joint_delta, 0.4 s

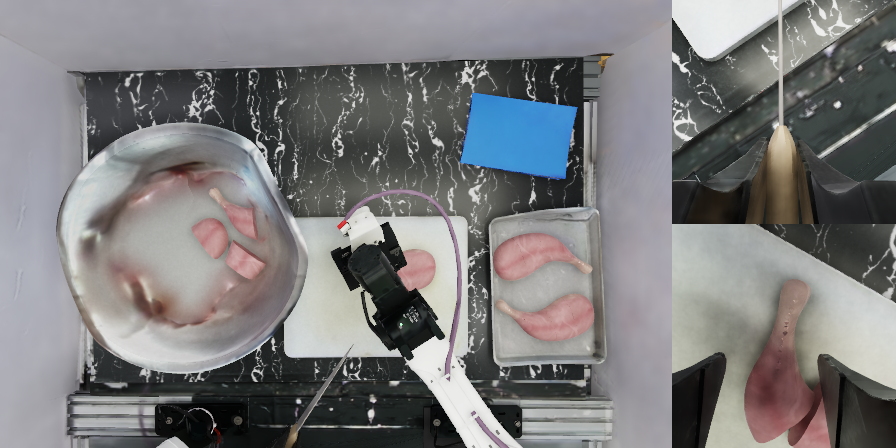R joints 34 110 78 -26 3 7, 379 -55 60, 47 25 -85, 46 -89 -1, 70. L joints -111 65 42 -55 -49 -71, 25 90 106, 65 -42 -64, -54 -84 -1, 20. Camera 455 0 852, -2 1 -100, 0 -100 -1

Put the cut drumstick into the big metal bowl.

R503527463530514513499 L500500500500500500480
